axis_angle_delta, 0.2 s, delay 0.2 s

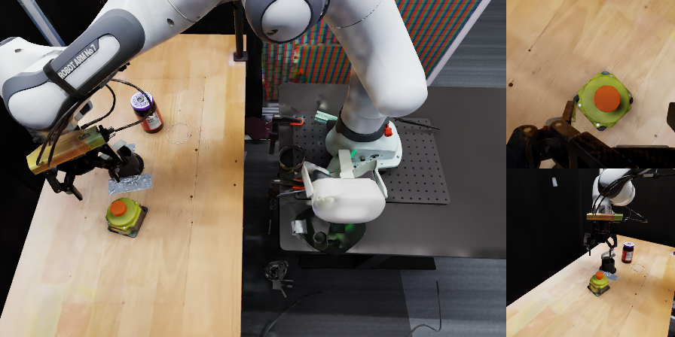R 626 261 180, -25 37 -89, 81 58 1, 84. Camera 248 536 884, 3 -45 -89, -100 -8 0

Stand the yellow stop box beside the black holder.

position: 0.1 -0.3 0.1; rotation: -0.96 0.05 -0.29 1.2; gripper: 8.4
